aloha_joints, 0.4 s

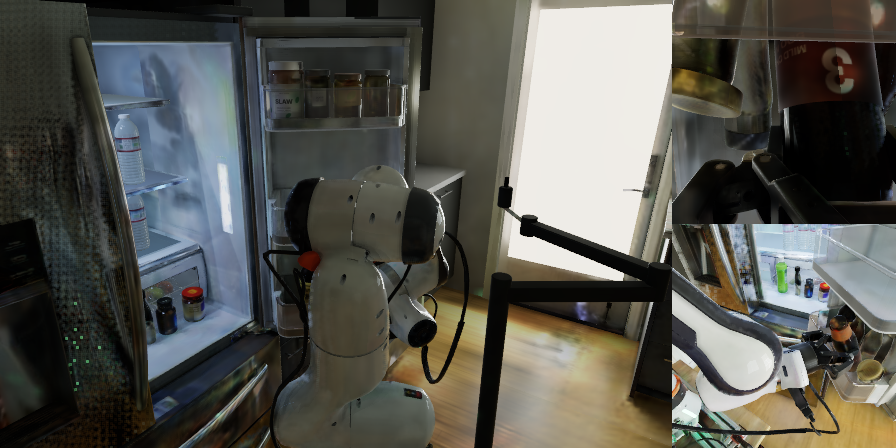R joints -51 -12 -12 -154 136 127 -157, 349 -438 202, 87 -48 -11, 48 88 0, 61. Camera -406 456 789, 65 -68 -34, -72 -69 0
[-0.895, -0.209, -0.212, -2.692, 2.375, 2.217, -2.741, 0.69]

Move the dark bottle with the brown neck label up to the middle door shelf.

[-0.883, -0.210, -0.219, -2.692, 2.378, 2.217, -2.740, 0.24]
